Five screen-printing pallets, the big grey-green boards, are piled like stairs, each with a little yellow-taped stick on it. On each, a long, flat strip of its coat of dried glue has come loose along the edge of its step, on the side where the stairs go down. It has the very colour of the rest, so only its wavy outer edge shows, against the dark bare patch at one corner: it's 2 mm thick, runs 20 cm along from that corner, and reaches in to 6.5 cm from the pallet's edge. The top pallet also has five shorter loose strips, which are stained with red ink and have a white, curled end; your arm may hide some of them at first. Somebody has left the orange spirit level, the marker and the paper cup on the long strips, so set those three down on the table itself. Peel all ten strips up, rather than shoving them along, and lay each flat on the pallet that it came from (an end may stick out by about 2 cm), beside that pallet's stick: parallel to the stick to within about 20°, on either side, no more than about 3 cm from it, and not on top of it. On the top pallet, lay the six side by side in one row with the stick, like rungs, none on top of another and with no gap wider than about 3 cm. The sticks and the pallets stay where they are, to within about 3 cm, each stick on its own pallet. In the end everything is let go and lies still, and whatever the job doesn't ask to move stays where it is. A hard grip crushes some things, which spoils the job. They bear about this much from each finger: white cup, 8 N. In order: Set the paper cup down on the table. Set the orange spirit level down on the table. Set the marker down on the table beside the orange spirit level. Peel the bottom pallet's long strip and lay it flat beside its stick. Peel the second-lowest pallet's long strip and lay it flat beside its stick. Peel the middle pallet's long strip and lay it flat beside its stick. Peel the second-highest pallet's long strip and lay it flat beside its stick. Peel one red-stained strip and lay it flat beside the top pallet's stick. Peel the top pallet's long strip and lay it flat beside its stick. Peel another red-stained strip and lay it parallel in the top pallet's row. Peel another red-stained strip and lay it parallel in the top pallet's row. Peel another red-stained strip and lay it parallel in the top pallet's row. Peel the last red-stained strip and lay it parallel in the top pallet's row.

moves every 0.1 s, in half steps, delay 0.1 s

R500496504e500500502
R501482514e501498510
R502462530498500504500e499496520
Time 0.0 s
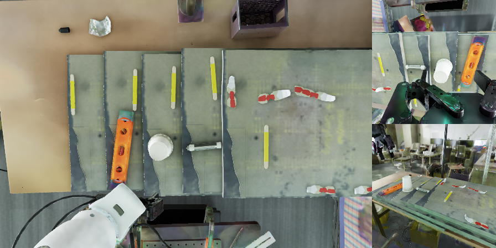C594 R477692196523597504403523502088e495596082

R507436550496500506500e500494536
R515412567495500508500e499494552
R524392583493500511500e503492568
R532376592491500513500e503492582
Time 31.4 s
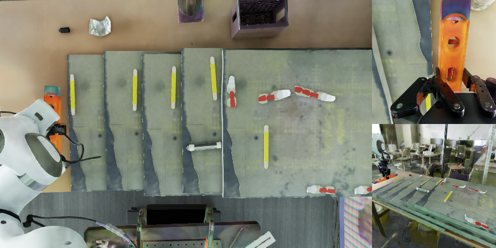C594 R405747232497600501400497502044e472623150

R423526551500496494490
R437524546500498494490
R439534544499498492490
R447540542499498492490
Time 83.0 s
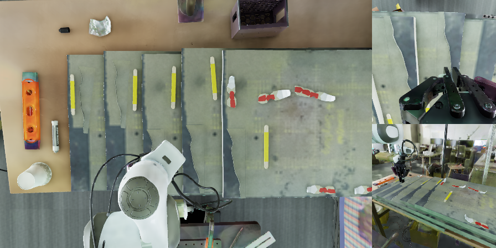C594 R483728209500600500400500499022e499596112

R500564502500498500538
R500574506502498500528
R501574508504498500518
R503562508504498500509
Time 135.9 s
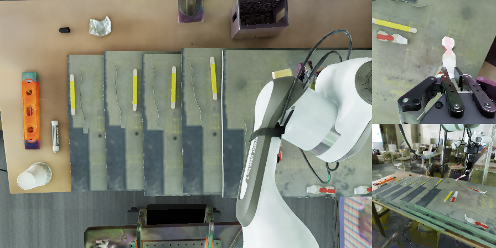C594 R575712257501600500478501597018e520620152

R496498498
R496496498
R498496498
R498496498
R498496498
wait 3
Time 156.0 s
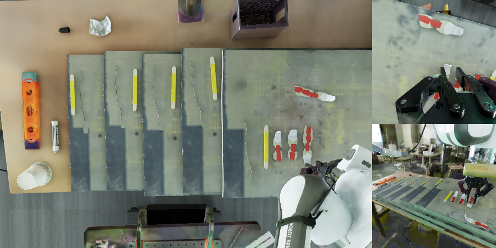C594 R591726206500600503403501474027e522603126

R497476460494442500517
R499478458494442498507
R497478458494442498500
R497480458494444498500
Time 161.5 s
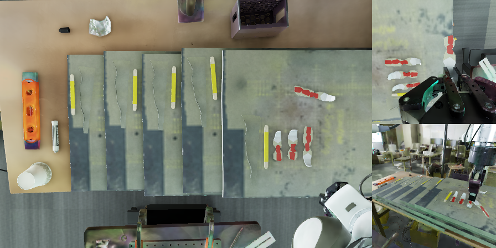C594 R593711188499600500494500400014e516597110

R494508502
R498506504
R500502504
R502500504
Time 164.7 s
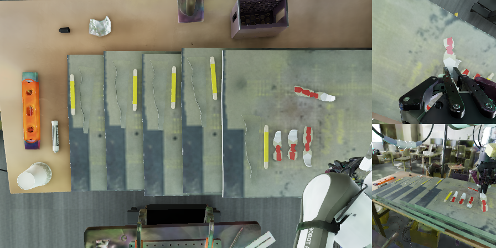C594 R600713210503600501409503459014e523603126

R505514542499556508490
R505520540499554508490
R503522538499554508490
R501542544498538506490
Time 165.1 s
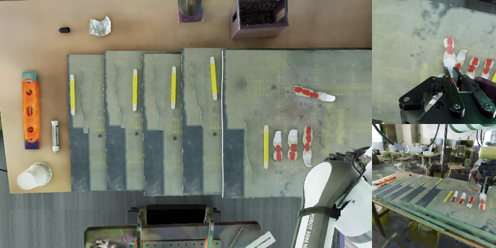C594 R601715215503600501401503485014e525606130

R499558548498524506490
R501566552498512506490
R503562550498506504490
R505554546
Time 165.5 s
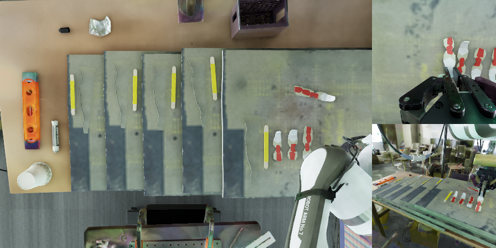C594 R601723219502600500400502497014e527610136

R505544540
R502534536
R500526532504502504490
R498522528504502506490
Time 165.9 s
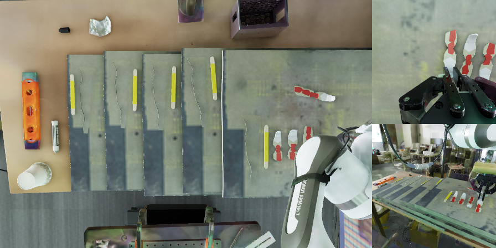C594 R601729223502600499400502498014e529614141

R498520526502502506490
R498518524502502506490
R498520526
R498518524502502504490
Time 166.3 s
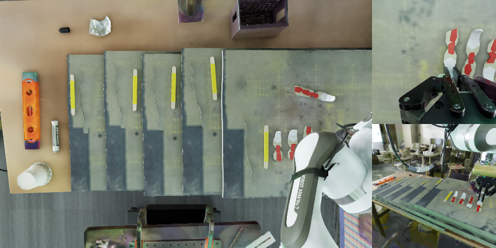C594 R602732225502600499400502498014e530616143

R497514522
R497510518502502504490
R497506516502502506490
R497504514502502506490
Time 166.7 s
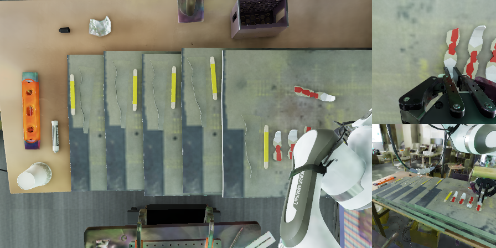C594 R602734226502600499400502498014e530617144

R495504514502502506490
R495504514502502506490
R497504510
R496504506
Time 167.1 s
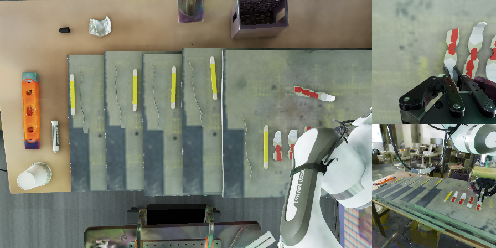C594 R601734227501600500400501498014e530617145

R498504500
R498504498
R498504498
R498504498
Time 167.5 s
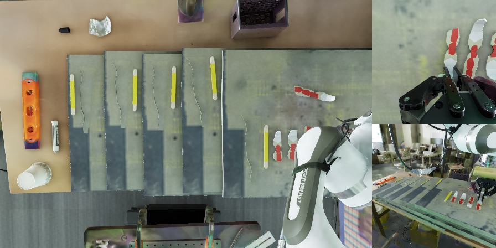C594 R602734228500600500400500499014e531618145

R498504498
R498504498
R498504498
R498500498500500500514
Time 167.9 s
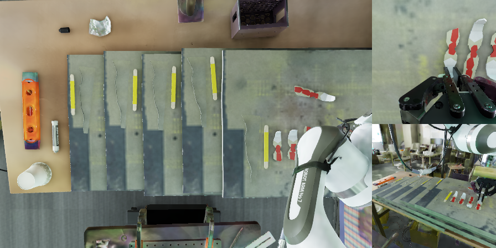C594 R602734228500600500400500499014e531618145

R498496498500500500512
R498472500500502500512
R500444502500504500500
R502432506500520498500
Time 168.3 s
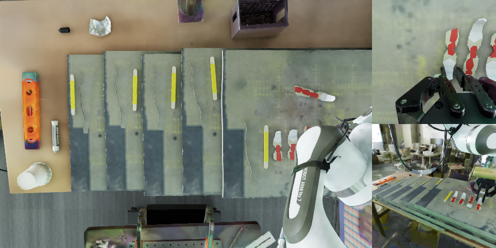C594 R601734228499600500400499499026e531618145

R503432508502536498500
R503440508500548498500
R503450508500554498500
R503458512500556496520
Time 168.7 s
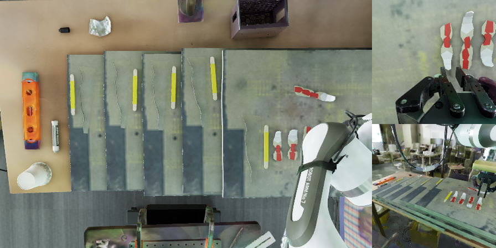C594 R601728231498600500402498517026e531618145

R505464516500556496520
R505470520498558496517
R507476522498558496507
R512480525498558496500
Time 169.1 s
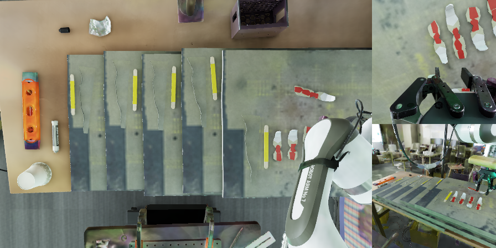C594 R601725233498600501408498540046e530618146

R512484525498558496500
R514486527498558496500
R514486527498558496500
R514484527498556496500
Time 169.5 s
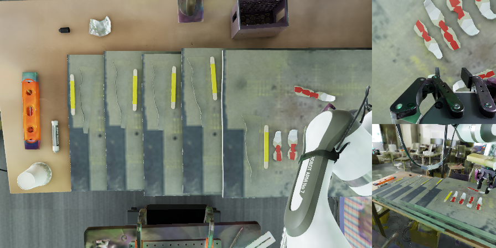C594 R602725237498600501423498564046e530620149

R514484527498556496500
R514482527498558496500
R514482527498558496500
R514482527498558496500
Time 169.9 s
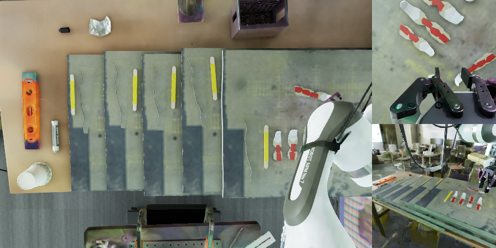C594 R602725241498600501443498582046e530624152

R514484527498558496500
R516484527498558496500
R516484527498558494500
R516486527496558494500
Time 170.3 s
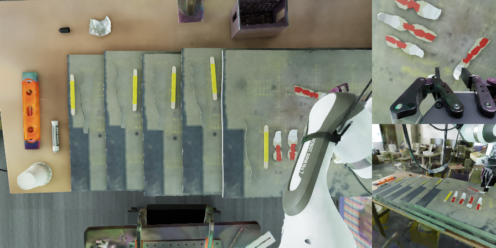C594 R603725245498600501468498595046e530627155

R514488527496556494500
R514492527498556496500
R514496525498558496500
R513500521498558494500
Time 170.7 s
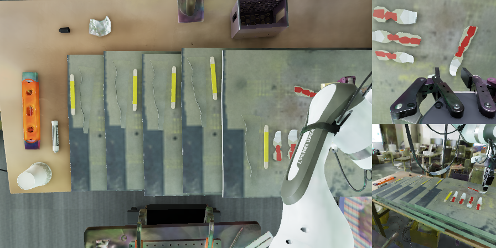C594 R604726249498600501494499600046e530631158

R513502517498558494500
R511508513498542494500
R511510509498526494500
R510510505498516494500
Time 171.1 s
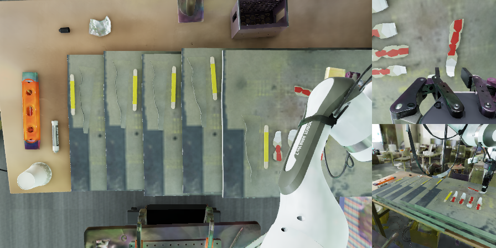C594 R604730252498600501518500598046e531636160

R512506503498510494500
R512502505500508494500
R512500505500506494500
R514498505502506494500
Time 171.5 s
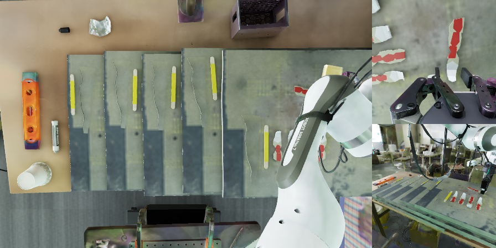C594 R604734252498600499521501598046e531638162

R514498505502506494500
R516494505502506494500
R516488507502506494500
R516488505502506494500
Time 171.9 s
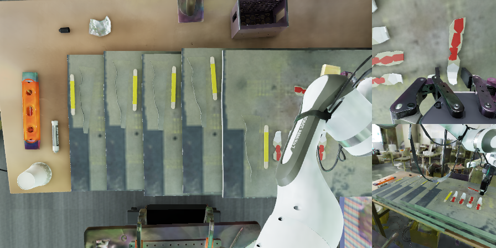C594 R603735252497600499521502598046e531639162

R516488505502506494500
R516488503502504494500
R516488503502504494500
R514488503502504494500
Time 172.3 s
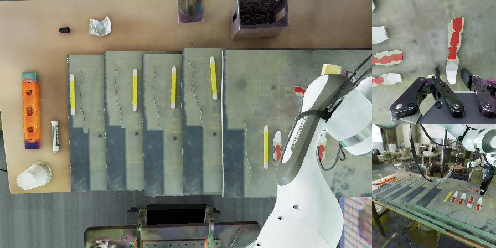C594 R604735252498600499522502598046e531639162

R508490503502502494500
R502492502
R498496502
R496498498
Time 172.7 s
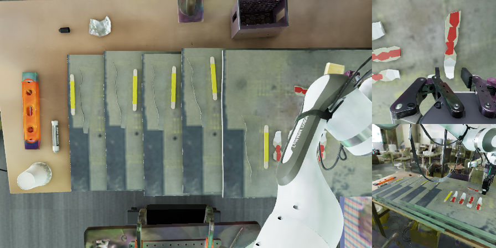C594 R606734253500600500523500597046e531640163

R498500496
R500500494
R499502492
R498502494
R498500494
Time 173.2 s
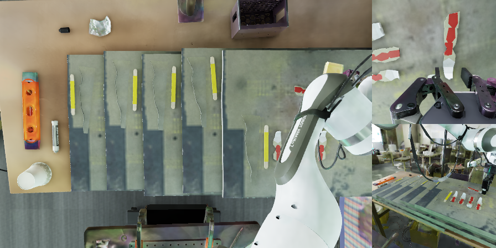C594 R606734253501600500524500597046e531639163

R498498496
R496496498
R496496498
R496496498
R498496498
R498496498
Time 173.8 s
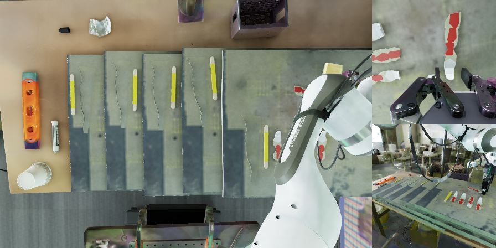C594 R606734253501600500524500597046e531639163

hold
hold
hold
hold
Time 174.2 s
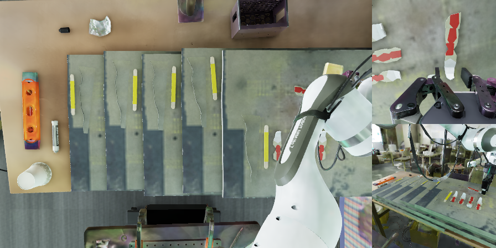C594 R605734253500600500524500597046e530639162

hold
R500500500500500502460
R500500500500500502460
R500500500500500502460
